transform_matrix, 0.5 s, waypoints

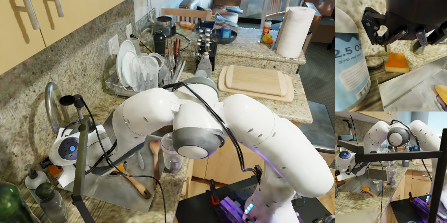R 441 718 210, 63 34 -69, 48 -88 0, 85. Camera -304 493 961, 73 -26 -63, -33 -94 0
matrix: 0.607 0.479 0.634 0.441 0.332 -0.878 0.344 0.718 0.722 0.002 -0.692 0.210; gripper: 0.085

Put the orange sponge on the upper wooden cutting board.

matrix: 0.608 0.479 0.633 0.458 0.333 -0.878 0.344 0.730 0.721 0.002 -0.693 0.187; gripper: 0.084
